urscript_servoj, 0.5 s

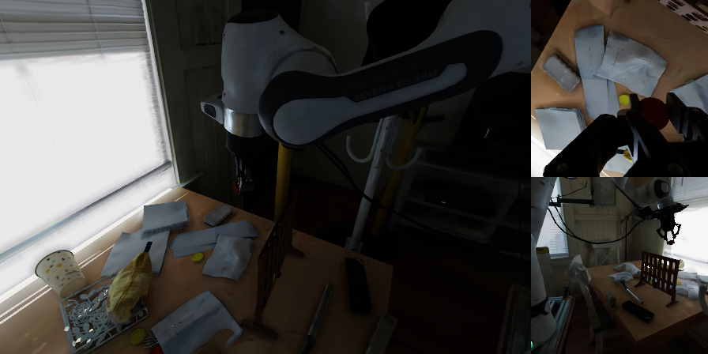R joints 19 24 9 -87 -19 118 -21, 666 268 312, 22 -12 -97, -80 55 -25, 31. Camera 288 590 642, 59 -61 -53, -71 -70 3
servoj([0.3241, 0.4144, 0.1541, -1.5102, -0.3270, 2.0521, -0.3620])
rq_move(164)

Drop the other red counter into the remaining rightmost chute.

servoj([0.1932, 0.0284, 0.1275, -2.1060, -0.0616, 2.5147, -0.2469])
rq_move(255)
